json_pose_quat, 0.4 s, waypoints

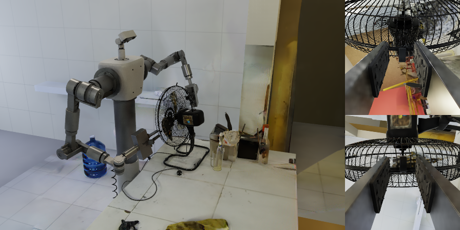R 261 -78 240, 35 92 18, 20 12 -97, 27. L 333 397 315, 15 -98 -8, 19 11 -98, 26. Camera 941 -1678 998, -32 88 -34, 94 34 0
{"right": {"position": [0.261, -0.078, 0.240], "rotation": [0.745, -0.634, 0.072, -0.194], "gripper": 0.027}, "left": {"position": [0.333, 0.397, 0.315], "rotation": [0.120, 0.017, 0.735, -0.667], "gripper": 0.026}}

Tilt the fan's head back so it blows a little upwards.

{"right": {"position": [0.259, -0.099, 0.227], "rotation": [0.691, -0.678, -0.071, -0.240], "gripper": 0.026}, "left": {"position": [0.280, 0.408, 0.302], "rotation": [0.123, 0.019, 0.732, -0.669], "gripper": 0.000}}
